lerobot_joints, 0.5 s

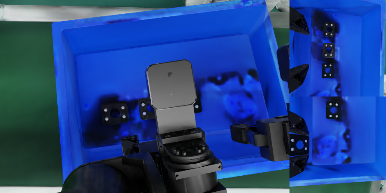R joints -69 -41 67 -79 -127 62 -59, 525 -207 146, 24 3 -97, 16 -99 1, 44. L joints -79 17 -89 -92 143 3 86, 500 -27 198, 37 7 -93, 17 -99 -1, 68. Camera 438 5 712, 25 -1 -97, 1 -100 2
{"right_j1.pos": -68.5, "right_j2.pos": -41.2, "right_j3.pos": 67.4, "right_j4.pos": -78.7, "right_j5.pos": -126.9, "right_j6.pos": 61.9, "right_j7.pos": -59.3, "right_grip.pos": 48, "left_j1.pos": -78.5, "left_j2.pos": 17.2, "left_j3.pos": -88.7, "left_j4.pos": -91.6, "left_j5.pos": 142.5, "left_j6.pos": 3.0, "left_j7.pos": 85.9, "left_grip.pos": 73}

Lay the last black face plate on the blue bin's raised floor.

{"right_j1.pos": -60.6, "right_j2.pos": -44.0, "right_j3.pos": 64.8, "right_j4.pos": -88.1, "right_j5.pos": -102.4, "right_j6.pos": 45.2, "right_j7.pos": -44.1, "right_grip.pos": 33, "left_j1.pos": -84.4, "left_j2.pos": 18.9, "left_j3.pos": -96.3, "left_j4.pos": -107.5, "left_j5.pos": 142.8, "left_j6.pos": -11.9, "left_j7.pos": 88.6, "left_grip.pos": 73}
